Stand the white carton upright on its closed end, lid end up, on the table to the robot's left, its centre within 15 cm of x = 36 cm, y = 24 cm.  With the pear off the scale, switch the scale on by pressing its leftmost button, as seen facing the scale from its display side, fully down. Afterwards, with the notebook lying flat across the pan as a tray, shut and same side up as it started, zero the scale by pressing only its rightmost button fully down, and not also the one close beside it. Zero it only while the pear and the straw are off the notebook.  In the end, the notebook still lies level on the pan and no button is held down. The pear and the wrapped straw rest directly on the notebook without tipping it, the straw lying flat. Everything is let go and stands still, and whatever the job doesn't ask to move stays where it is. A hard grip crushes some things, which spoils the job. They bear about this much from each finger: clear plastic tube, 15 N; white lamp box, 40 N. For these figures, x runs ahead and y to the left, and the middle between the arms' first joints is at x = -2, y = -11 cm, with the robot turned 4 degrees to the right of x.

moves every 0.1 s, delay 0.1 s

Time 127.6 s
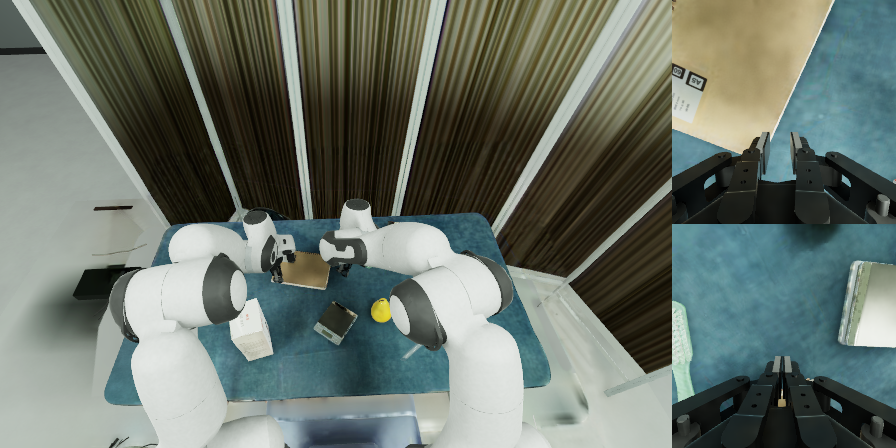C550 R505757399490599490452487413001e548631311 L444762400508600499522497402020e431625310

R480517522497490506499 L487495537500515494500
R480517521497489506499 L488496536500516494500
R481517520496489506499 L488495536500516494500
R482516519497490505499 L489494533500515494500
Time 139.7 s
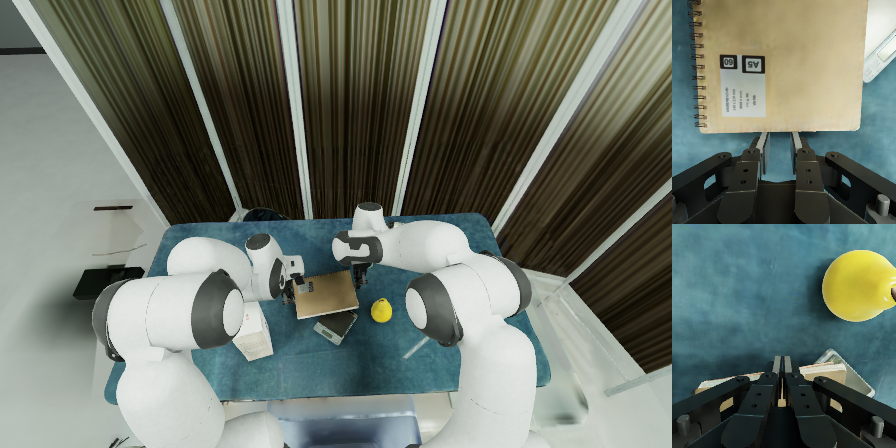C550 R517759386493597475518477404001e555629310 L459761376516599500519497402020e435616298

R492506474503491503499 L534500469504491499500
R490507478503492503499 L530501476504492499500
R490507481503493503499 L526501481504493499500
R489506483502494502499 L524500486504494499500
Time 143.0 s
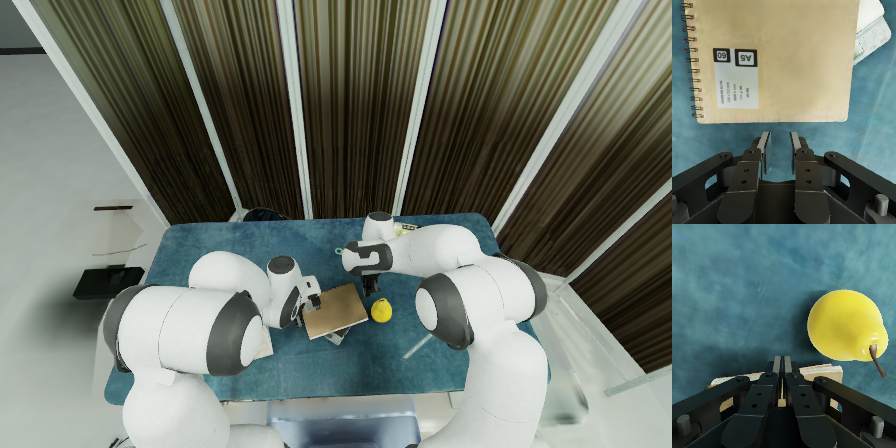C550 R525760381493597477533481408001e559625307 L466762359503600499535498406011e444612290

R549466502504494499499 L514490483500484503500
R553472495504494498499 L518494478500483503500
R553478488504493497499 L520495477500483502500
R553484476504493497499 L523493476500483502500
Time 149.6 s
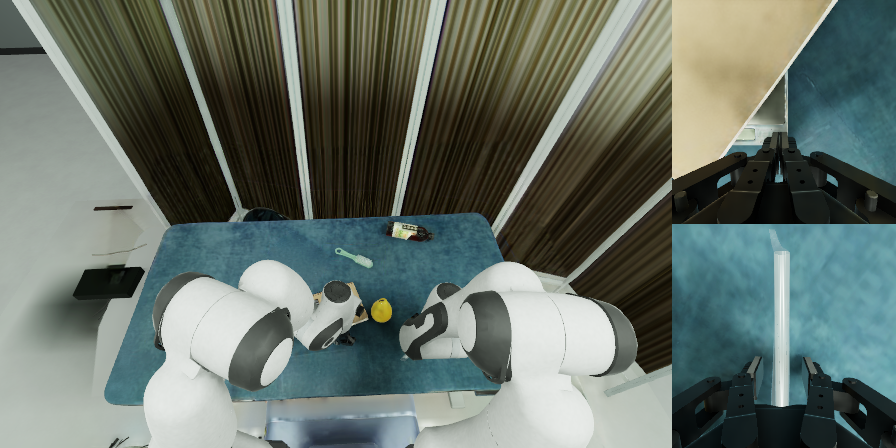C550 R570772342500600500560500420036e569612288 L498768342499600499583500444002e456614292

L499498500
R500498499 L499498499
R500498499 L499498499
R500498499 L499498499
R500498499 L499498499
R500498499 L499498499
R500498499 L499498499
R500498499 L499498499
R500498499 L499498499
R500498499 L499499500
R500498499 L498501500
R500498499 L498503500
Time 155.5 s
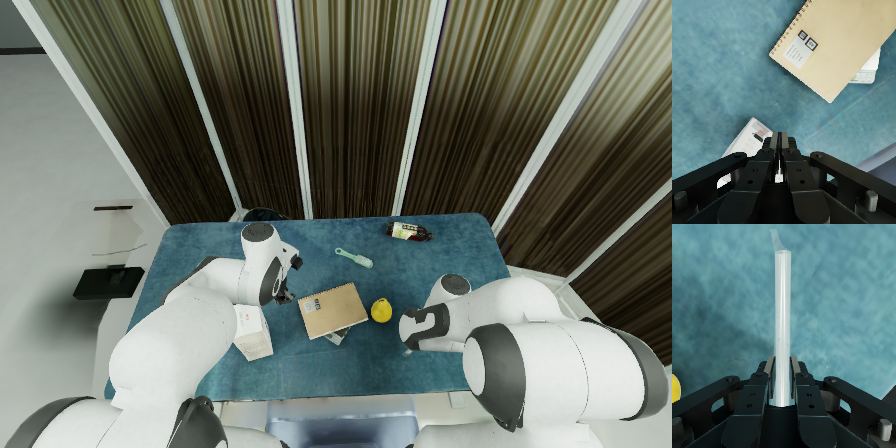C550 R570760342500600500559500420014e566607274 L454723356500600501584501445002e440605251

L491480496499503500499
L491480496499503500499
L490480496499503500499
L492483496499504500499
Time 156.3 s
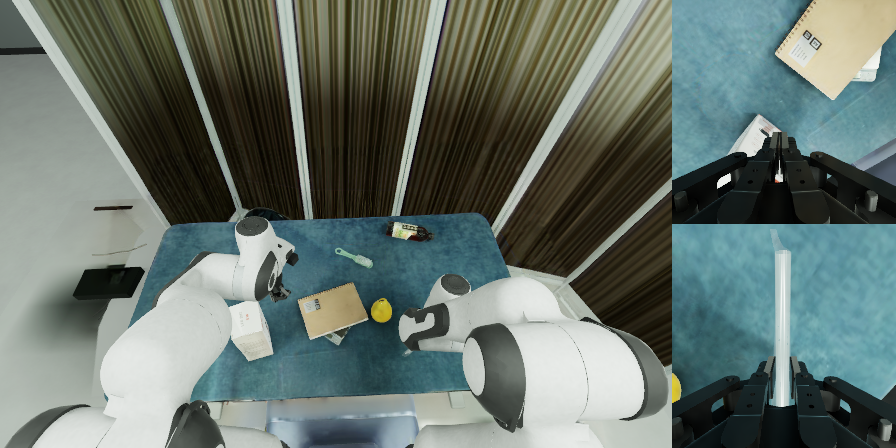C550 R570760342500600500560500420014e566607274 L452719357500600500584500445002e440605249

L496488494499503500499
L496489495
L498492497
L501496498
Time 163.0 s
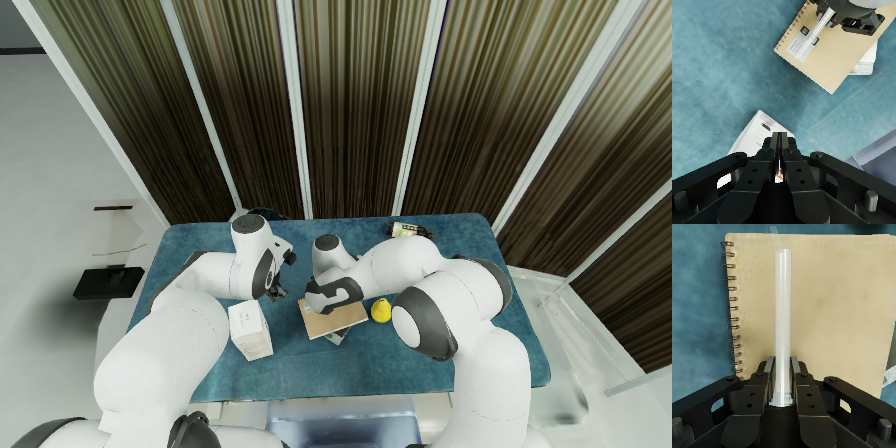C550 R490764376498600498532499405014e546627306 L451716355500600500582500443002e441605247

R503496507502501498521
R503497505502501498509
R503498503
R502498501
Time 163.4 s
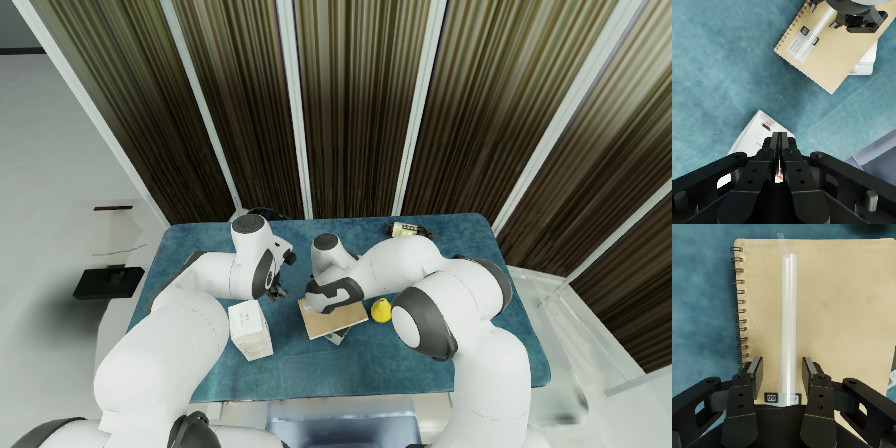C550 R490764378500600500531500405036e546627306 L451716355500600500582500443002e441605247

hold
hold
hold
hold
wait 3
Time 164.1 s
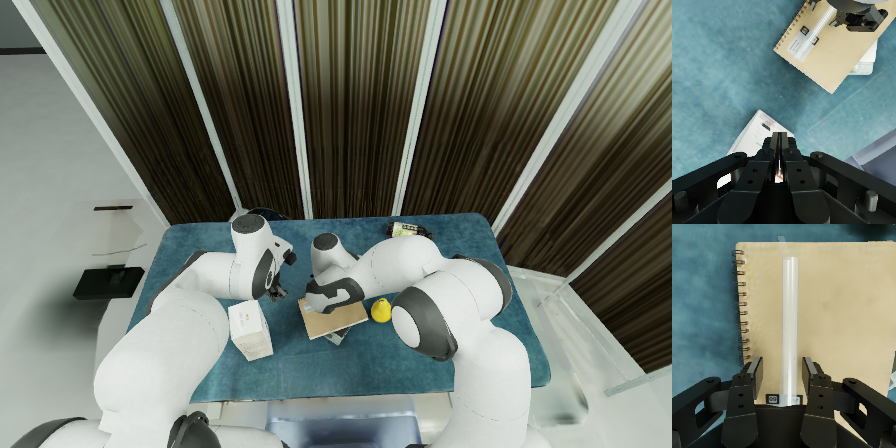C550 R490763378500600501531500405036e546627306 L451717355500600499582500443002e441605247

R500496499
R500493499
R500485499
R500477499
R500469498
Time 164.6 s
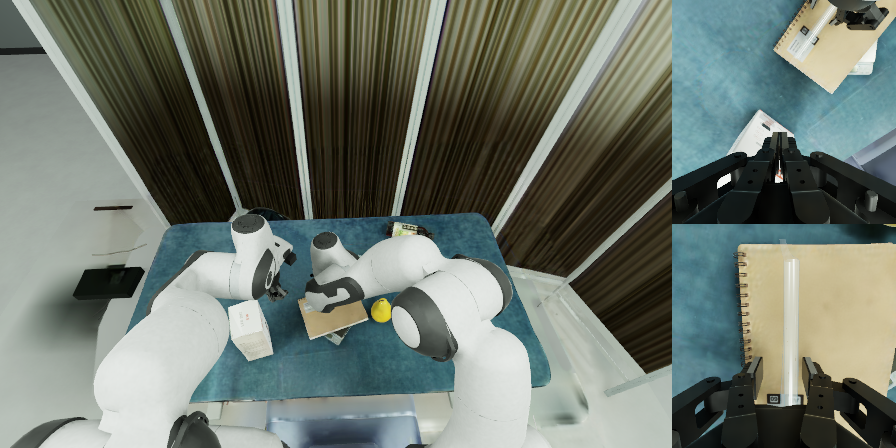C550 R491762379501600501531500405036e547627306 L451717355500600499582500443002e441605247

R500464496
R505467482499496501540
R511472468498492502540
R518478455498488502540
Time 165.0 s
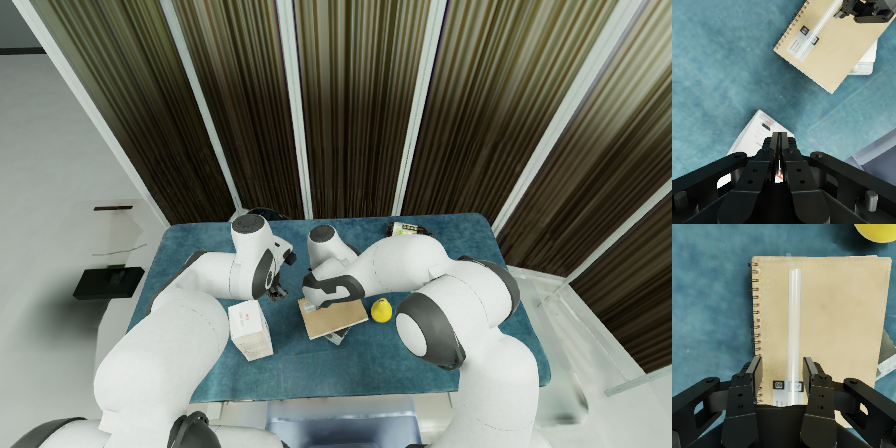C550 R490754379502600502533501406043e548623301 L451717355500600499582500443002e441605247

R531483453498486502536
R541486455499485502524
R546486460500485503512
R536489470501489503500
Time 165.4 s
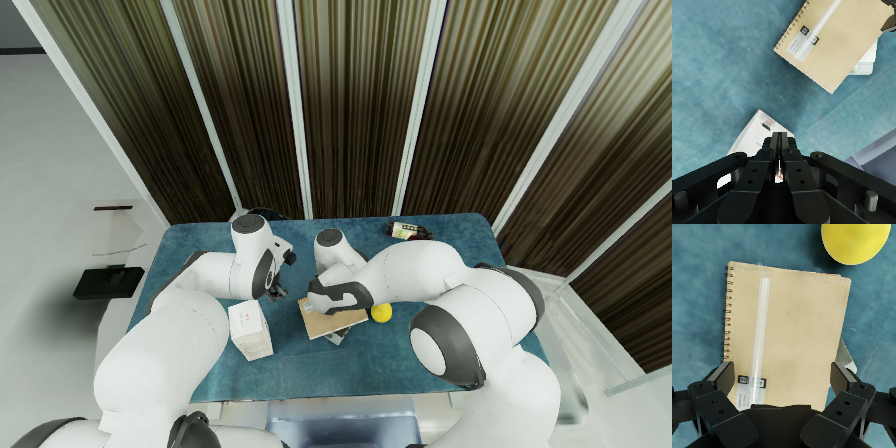C550 R498749369503600499545498411085e551617293 L451716355500600499582500443002e441605247

R537491475501489503500
R538492478501488503500
R543493478501486503500
R535494482501489503500
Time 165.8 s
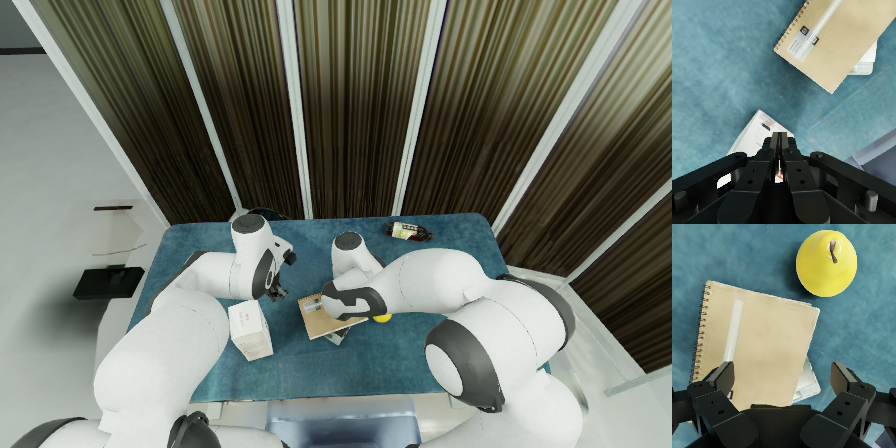C550 R509747364503600499555497417085e555612286 L451716355500600499582500443002e441605247

R537495485502489503500
R539496488502487503500
R542497490502486503500
R537497492502489503500
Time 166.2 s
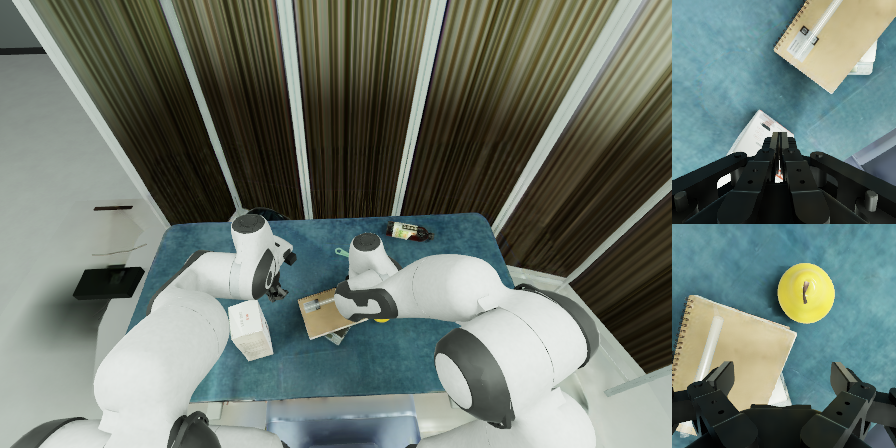C550 R520746363503600498565497424085e557610281 L451716355500600499582500443002e441605247

R531499497502491503500
R524501501502492503500
R519503504502493503500
R516504504502493503500
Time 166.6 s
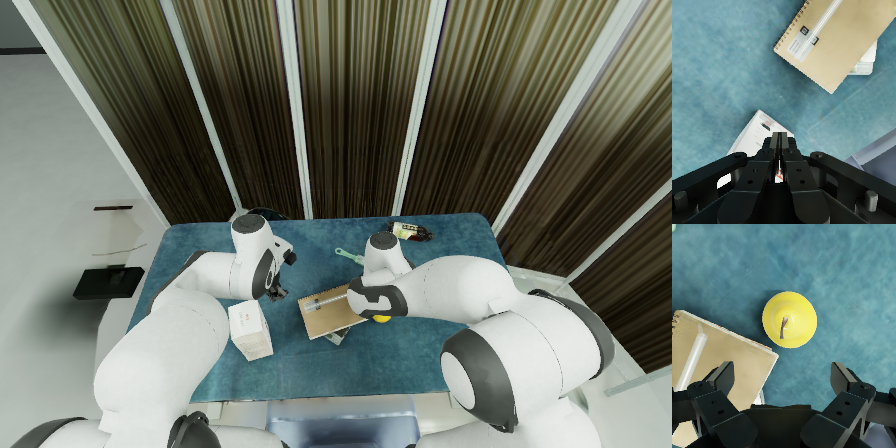C550 R530746364502600498572497430085e559609279 L451716355500600499582500443002e441605247

R513505504502494503500
R511506504502495503500
R509506504502495502500
R508507504501495502500
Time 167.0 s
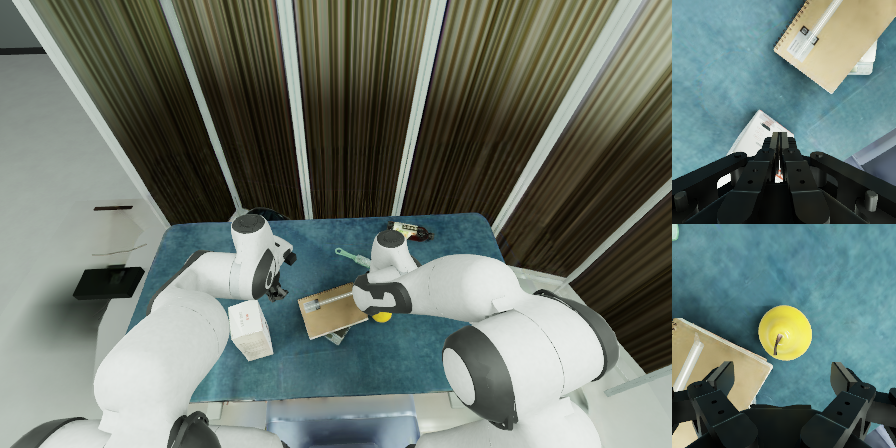C550 R534746365502600499575498434085e560609279 L451716355500600499582500443002e441605247

R508508505501495502500
R509509506501495502500
R507508506501496502500
R505508505501497502500
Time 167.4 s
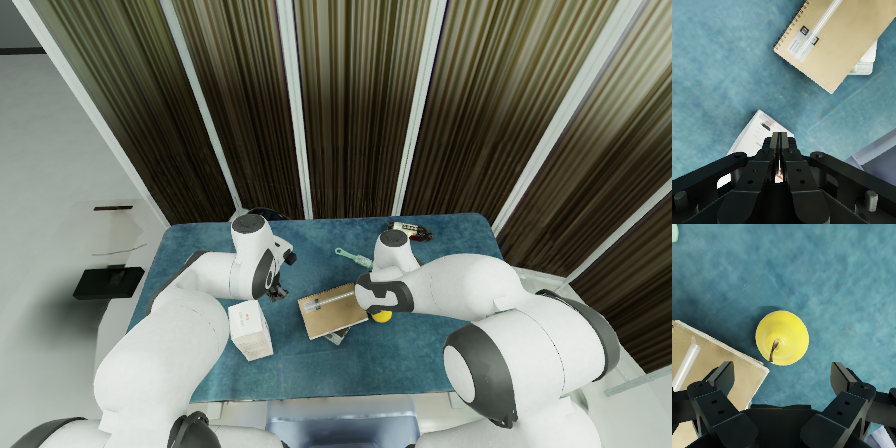C550 R536746366502600499577498436085e560609280 L451716355500600499582500443002e441605247

R502507505502498502500
R501506505502498502500
R501506505502498502500
R501506504501498502500
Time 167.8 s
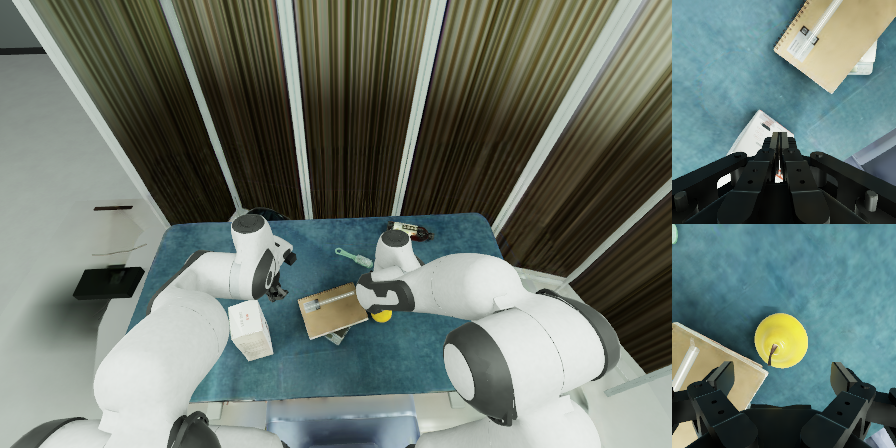C550 R536746366502600499577498436085e561609280 L451716355500600499582500443002e440605247

R502506502
R501504501
R500502500
hold
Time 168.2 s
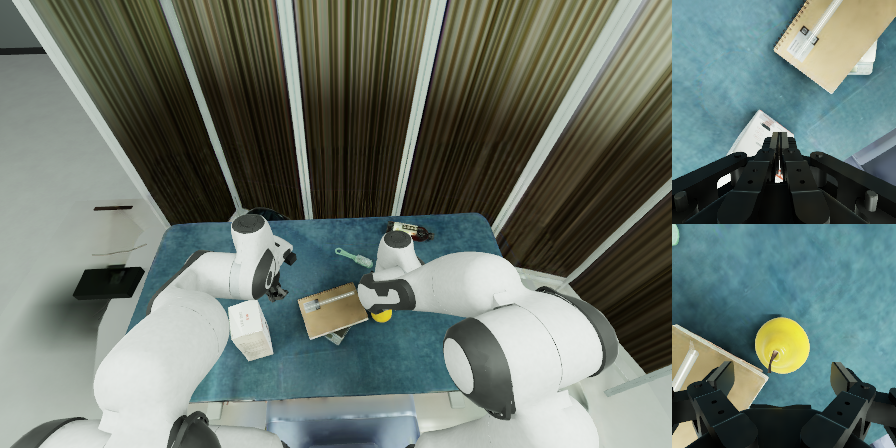C550 R537748367501600500578499437085e561610282 L451716355500600499582500443002e440605247

R497498499
R497498499
R498498499
R499498499
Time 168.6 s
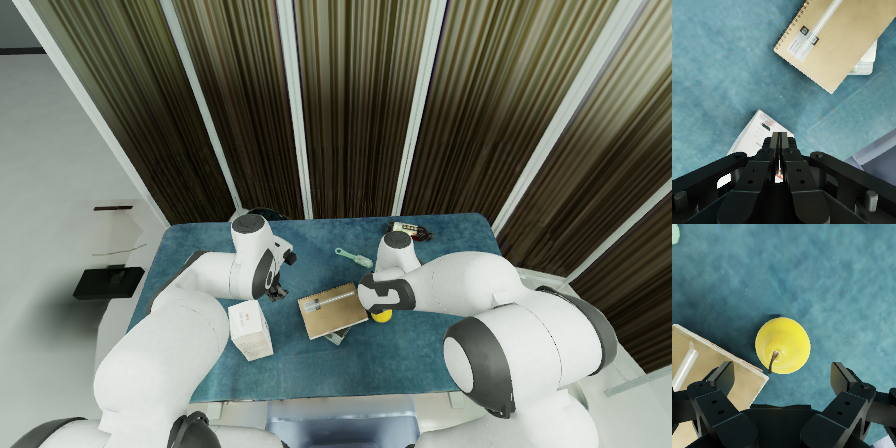C550 R537748367500600500578500438085e561610282 L451716355500600499582500443002e440605247

R500498500
R500498500
R500498500
R500498500
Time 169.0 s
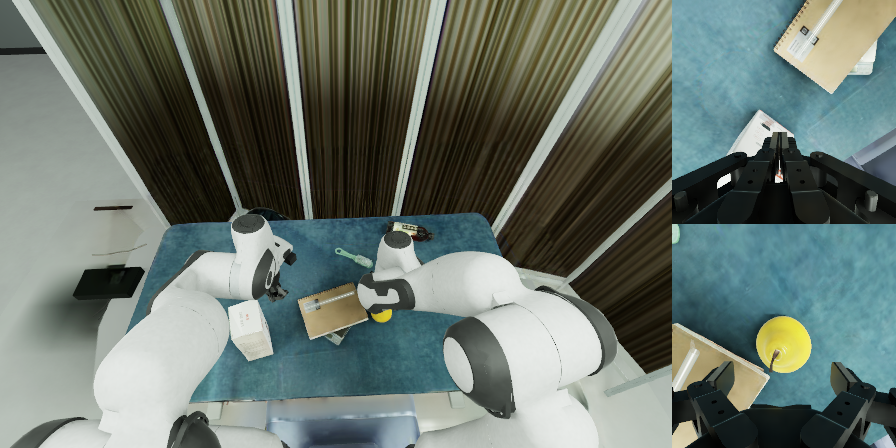C550 R537748367500600500578500437085e561610283 L451716355500600499582500443002e440605247

R500513501
R501528502
R501538502
R502548501
R502554500
R501547500
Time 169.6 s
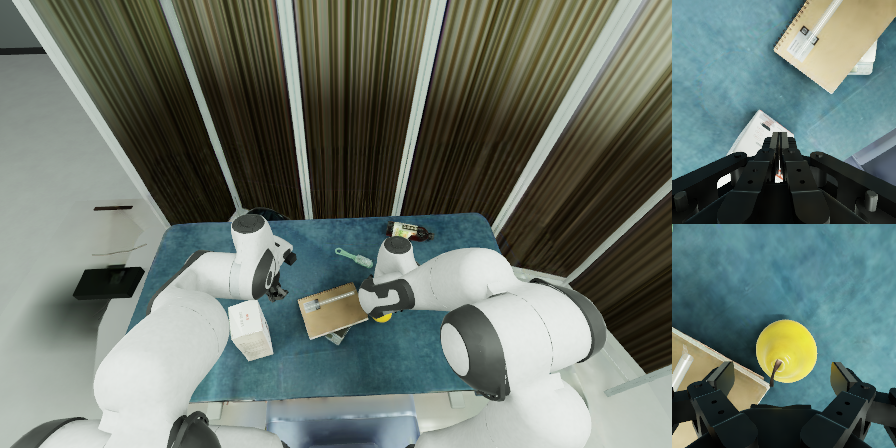C550 R536756368499600501578501438085e562613288 L451716355500600499582500443002e440605247

R500539501
R499525501
R499513501
R498506501
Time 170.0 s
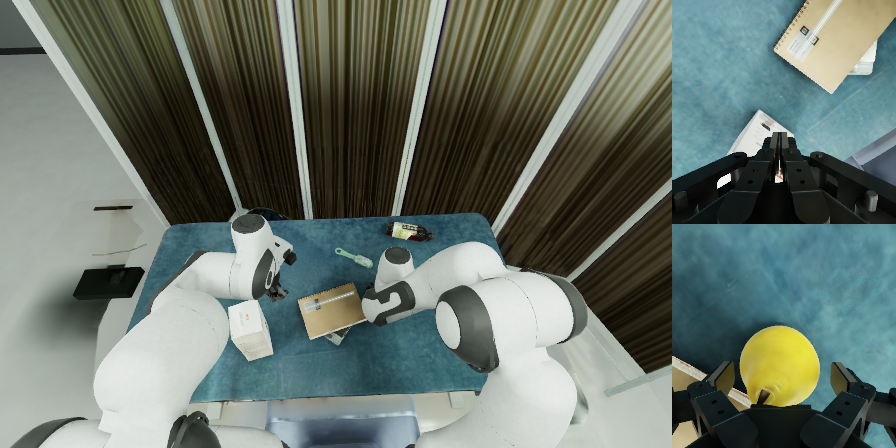C550 R537766367498600499578501438085e563617296 L451716355500600499582500443002e440605247

R499504502
R499504502501500497460
R499504502501500497460
R500504501501501497461
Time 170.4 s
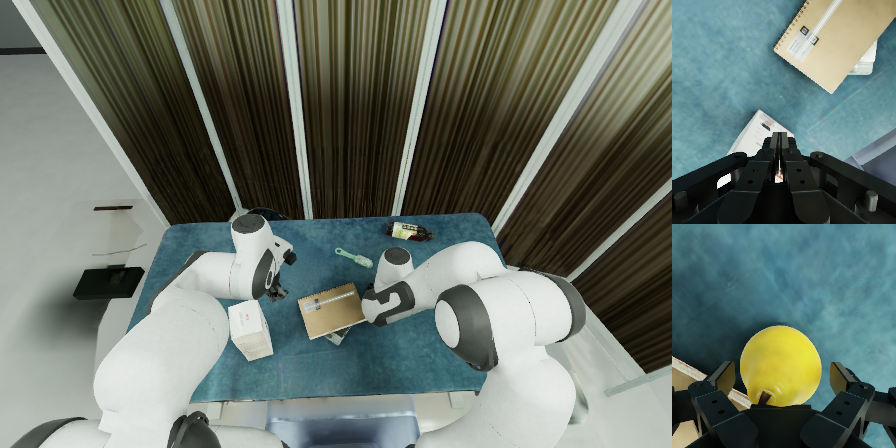C550 R537767367498600500578501438076e563617297 L451716355500600499582500443002e440605247

R499504501500501498476
R500504500500501499481
R500504500500500500481
R500504500500500500481
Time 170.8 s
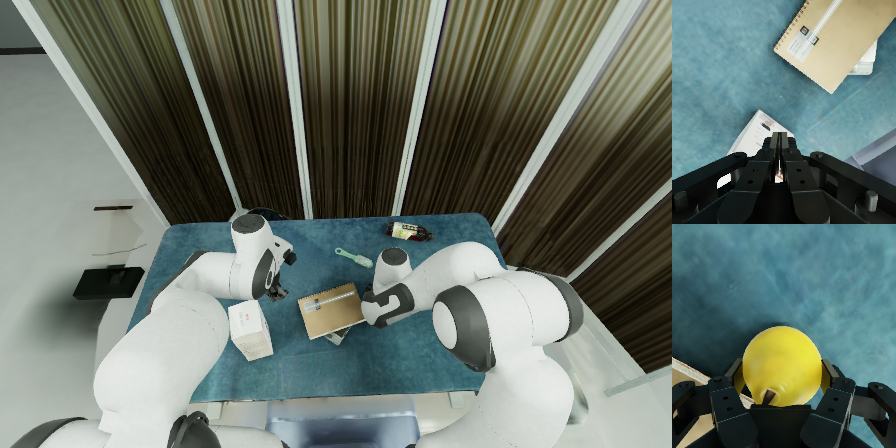C550 R537766367500600501578500438064e562617297 L451716355500600499582500443002e440605247

R500504500
R500504500
R500504500
R500504500
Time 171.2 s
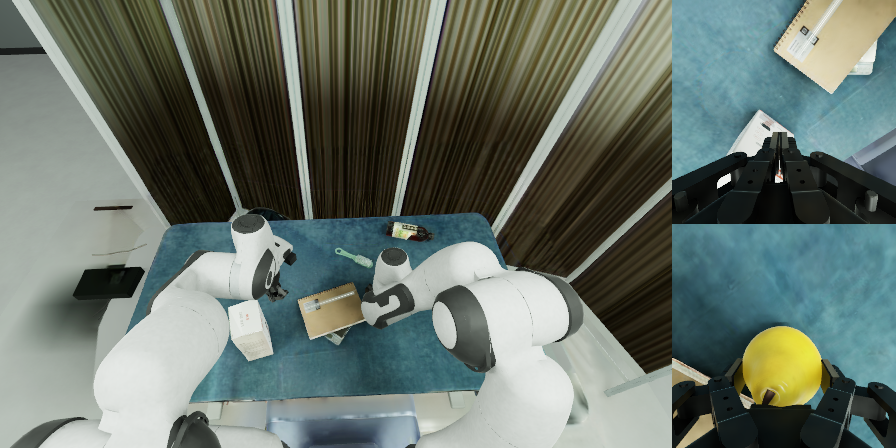C550 R537766367500600501578500438063e562617296 L451716355500600499582500443002e440605247

R500504500
R500504500
R500497500
R500491500
R500475499
R500459499
R500460499
R502464497
R503473494
R504481492
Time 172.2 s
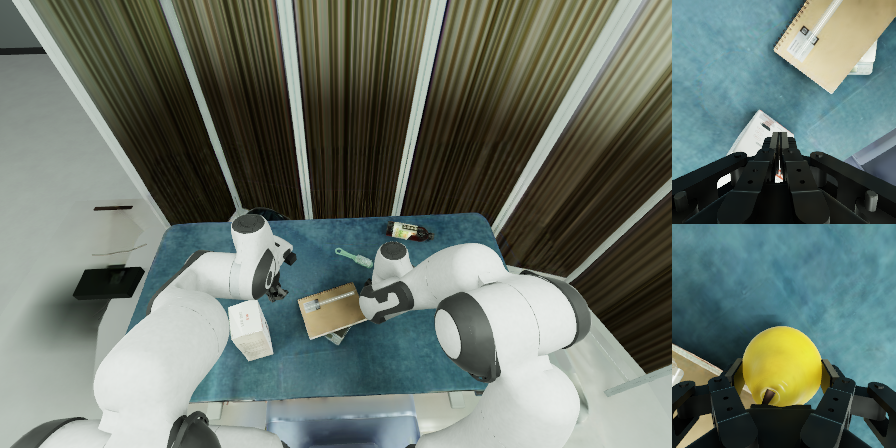C550 R536760369500600502577501437063e562615293 L451716355500600499582500443002e440605247

R504486491
R504488492
R503490493
R502493494
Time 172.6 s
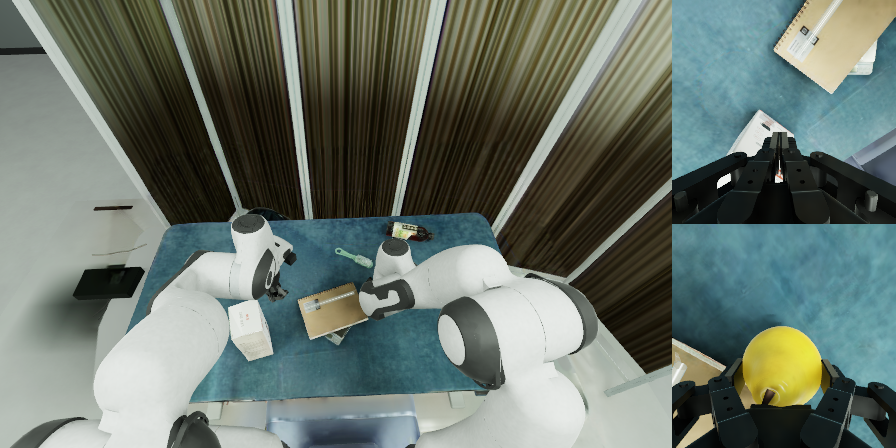C550 R537758369500600500578500437063e562614290 L451716355500600499582500443002e440605247

R500497496
R499500498
hold
R499502501
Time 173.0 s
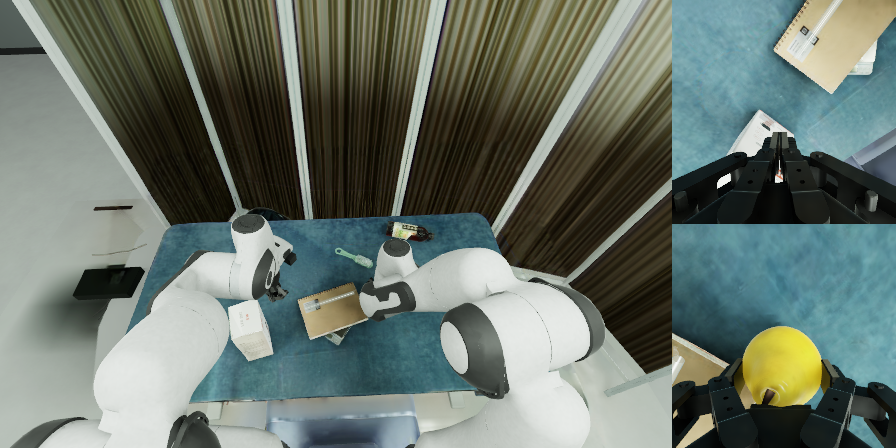C550 R537756367500600501578500438063e562612288 L451716355500600499582500443002e440605247

R499502502
R499502502
R499502502
R499502502
R499502502
R499502502
R499501502
R482489501
R465476499
R452474498
R447474497
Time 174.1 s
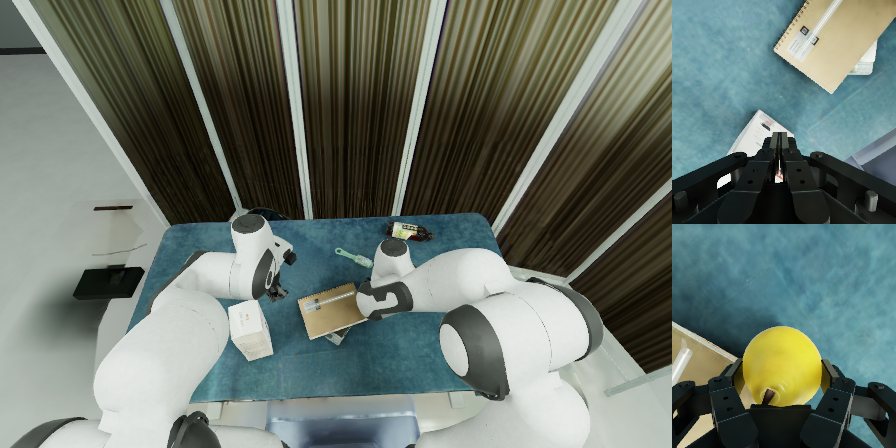C550 R532754366499600501579501438063e561612287 L451716355500600499582500443002e440605247

R448477495
R451485495
R453491496
R454494497
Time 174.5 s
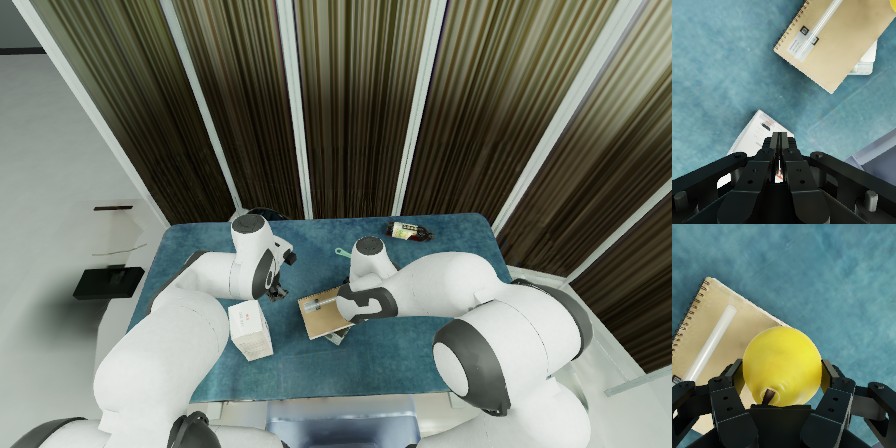C550 R516749364499600501579502439063e557611284 L451716355500600499582500443002e440605247

R455505498
R456516500
R460524502
R473528504
